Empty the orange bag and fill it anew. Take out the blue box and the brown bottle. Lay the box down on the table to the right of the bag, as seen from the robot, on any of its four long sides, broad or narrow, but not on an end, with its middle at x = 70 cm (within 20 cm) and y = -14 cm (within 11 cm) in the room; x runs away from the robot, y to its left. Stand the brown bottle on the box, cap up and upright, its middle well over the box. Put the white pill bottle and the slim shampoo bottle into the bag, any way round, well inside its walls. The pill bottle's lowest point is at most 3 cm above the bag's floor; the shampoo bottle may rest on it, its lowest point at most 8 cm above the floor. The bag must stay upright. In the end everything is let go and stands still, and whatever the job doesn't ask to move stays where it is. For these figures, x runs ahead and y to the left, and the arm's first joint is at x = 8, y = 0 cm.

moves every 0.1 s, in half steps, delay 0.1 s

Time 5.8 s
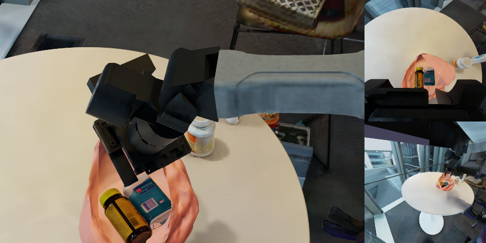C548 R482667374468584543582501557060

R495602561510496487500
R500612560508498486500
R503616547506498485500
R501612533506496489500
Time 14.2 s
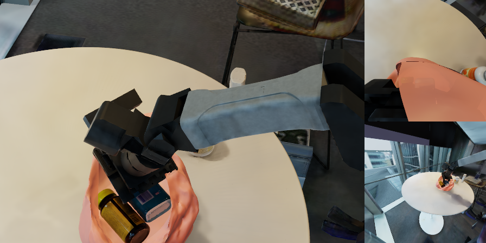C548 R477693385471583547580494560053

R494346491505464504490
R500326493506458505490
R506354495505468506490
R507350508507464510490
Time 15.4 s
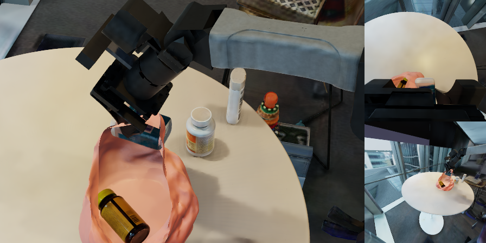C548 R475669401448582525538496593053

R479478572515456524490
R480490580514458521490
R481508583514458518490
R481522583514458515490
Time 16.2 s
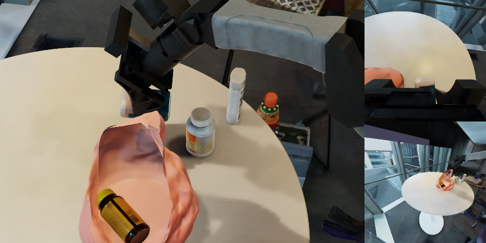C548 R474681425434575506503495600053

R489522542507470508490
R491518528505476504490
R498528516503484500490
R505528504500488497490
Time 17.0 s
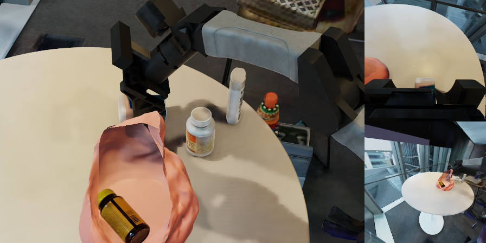C548 R472694432433574496488494599053

R498502509503498502490
R499506512
R498506513
R498506513
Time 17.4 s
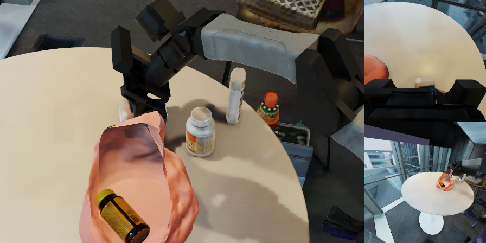C548 R472697431433574495487495599053

R495504514
R495502514505500504490
R495498514
R496498512
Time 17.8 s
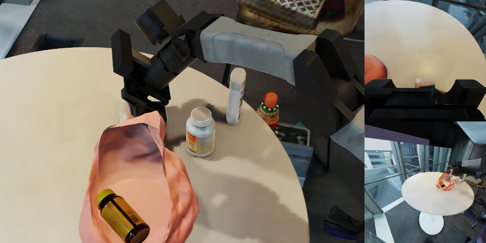C548 R472698431433574494486495599053

R496498512
R496498512
R496498512
R496498512
R496498512
R497496510
R498496509
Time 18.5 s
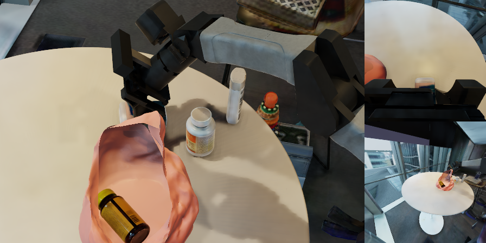C548 R472698432433574495486495599053

R500496507
R501496506
R501496506
R500496503
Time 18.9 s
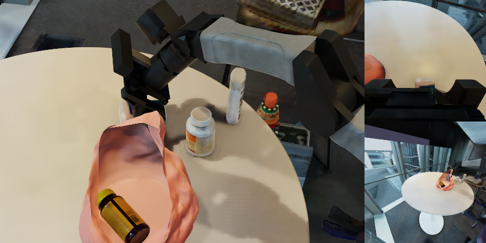C548 R472699433432574495486494599053

R500496503
R500496500
R499496502
R500496500
R500496500
R500496500
R500496500
hold
hold
R500496500
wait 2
R500496500500502500522
R500496500500500500522
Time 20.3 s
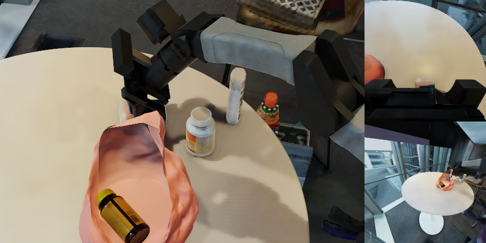C548 R472699433432574495486494599053

R500496500500500500521
R498496499
R498496499
R500496497
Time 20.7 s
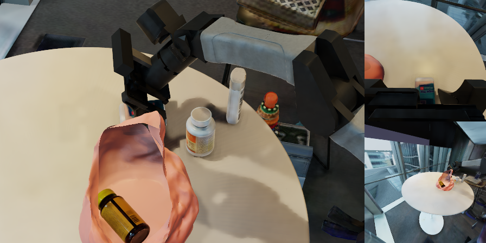C548 R472699433433574496487493599074

hold
R498492499
R500486497
R500470497500500503500
R502460497
R504434495500504503500
R504404495500508503500
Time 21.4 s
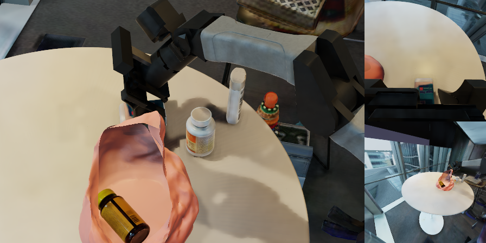C548 R471697434432573496487493599074

R507380488501516506500
R506354482501522506500
R510352460499530504500
R515368444496536502500
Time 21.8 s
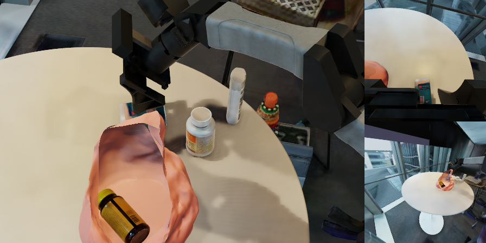C548 R472685435431572502494491599074

R519410414489540494500
R511442401489540492500
R506468418490534493500
R511478421489536492500
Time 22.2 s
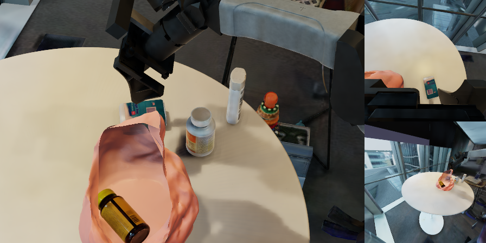C548 R475671423434574511509493599074

R519478424489538492500
R522472424490538493500
R523464420490538493500
R521460408489538494500
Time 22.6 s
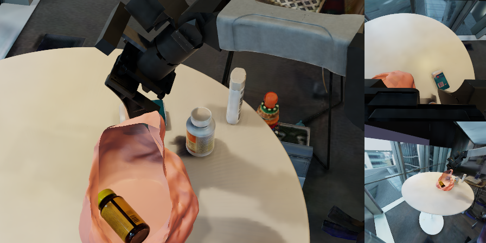C548 R477672412442579517524497597074

R525466406489536492500
R536476402485538486492
R541484401485540484492
R545488406483540482495
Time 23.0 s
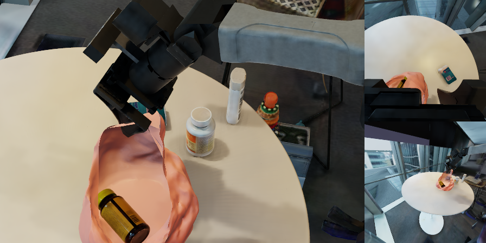C548 R476667399446581523538499593066

R550490403483540482505
R551486401483540482500
R550482405485538484500
R549478404486538482500
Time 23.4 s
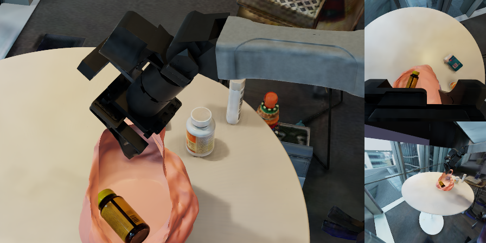C548 R479667386456586525552502585062

R547474403486540482500
R542468409488538486500
R537474413487538488500
R540486423488536486500
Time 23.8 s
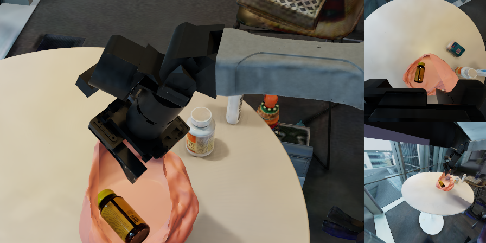C548 R483664372465590527564503576062

R539490431489532484500
R532494447491526486500
R529500454492522487500
R527512460494520485500
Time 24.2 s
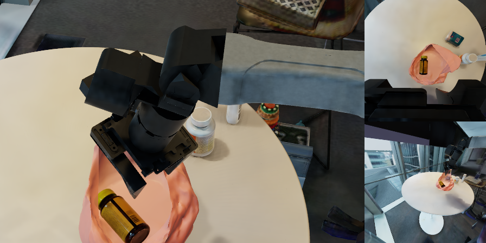C548 R485660363470592527573504568062

R527520463493516482500
R523518465495514484500
R519516467495512486500
R518512473497510488500
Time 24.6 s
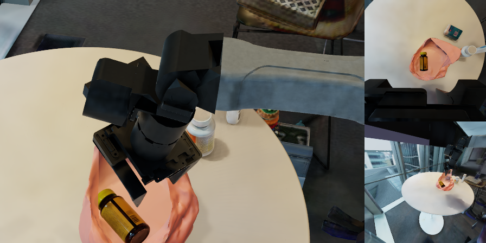C548 R487660359475593526578503563062

R518512473497510488500
R516512475496510489500
R516514475496508489500
R516514479497506490500
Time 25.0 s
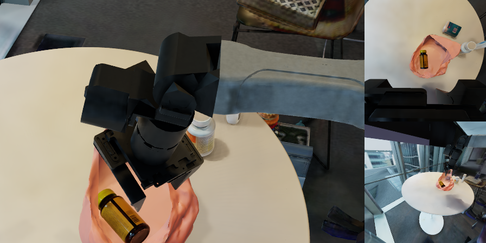C548 R488659357477594526580503560062

R513514482497504490500
R511514486499502492500
R511514486499502492500
R510514487499502492500
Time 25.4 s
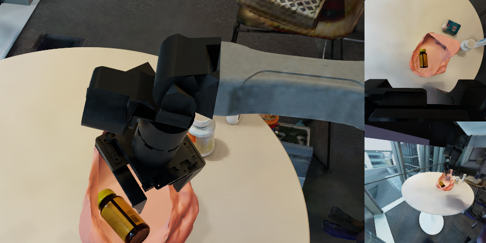C548 R488659356478594526581503558062

R510514487499502492500
R508512489499502492500
R508508493
R504502498
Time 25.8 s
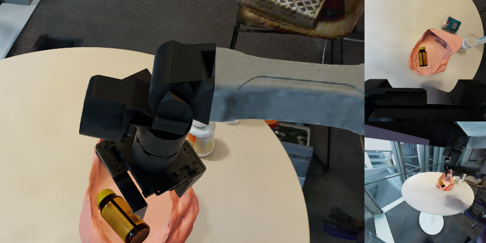C548 R489661354481595525581500558062

hold
hold
hold
hold
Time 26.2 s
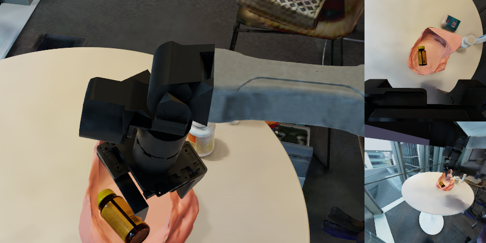C548 R490661354482595525582500558062

hold
R496504505499498502500
R492508507498498503500
R482518517491496506500
R473528522486492509500
R458546536476488515500
R450560547470486517500
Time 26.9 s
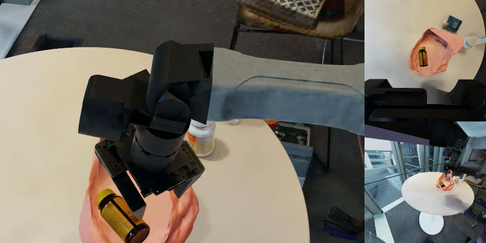C548 R488663356481595523582502558062

R439564552464482521500
R431566546465480524500
R442556527470478520500
R447556518472478521500
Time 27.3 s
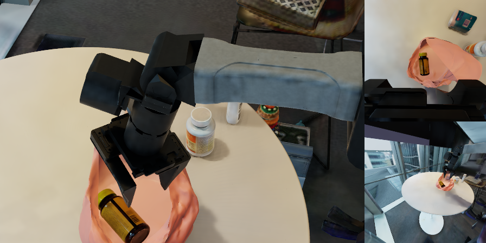C548 R482672366475596510580514558062

R450556517472478521500
R452562517476482522500
R462572521480484517500
R472572511485486514500
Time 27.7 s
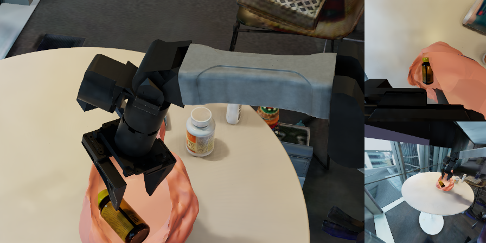C548 R477681369470595498576526560062

R476568502490488513500
R481562496493490512500
R482554497494492511500
R481538498494492511500
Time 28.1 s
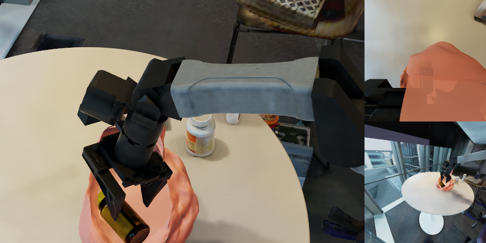C548 R475690369468595494575529560062

R481536498496492509500
R488534496496492509500
R491536496497492508500
R494530495495492506500
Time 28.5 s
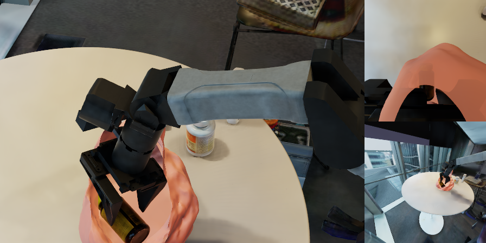C548 R473694370467594494574530560062

R492528494495492506500
R490528493495492506500
R493530492496492505500
R494534491496494505500
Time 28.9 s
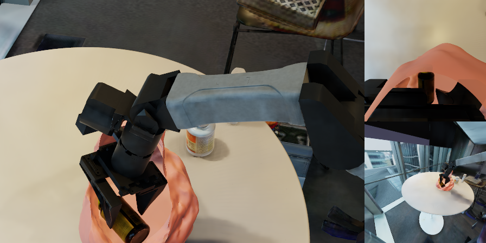C548 R472697370466594494574531560062

R497532490495494504500
R498526493495494504500
R499520494495494504500
R499516494496494505500
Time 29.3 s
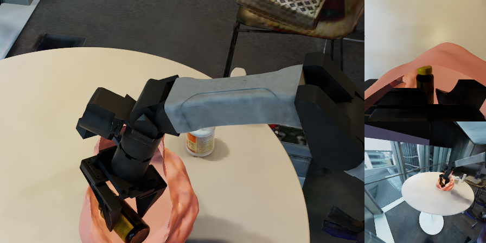C548 R472699370466594494574531560062

R498514493496494505500
R499514494496494505500
R499508494496494505500
R497502498498494503500
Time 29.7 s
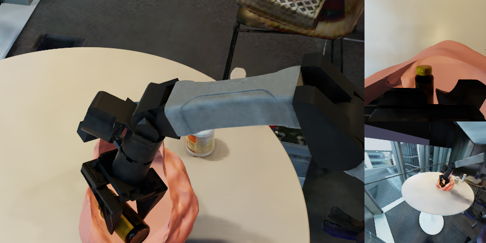C548 R472701369466594492573532560062

R497498498
R496496499
R496496502
R496496502
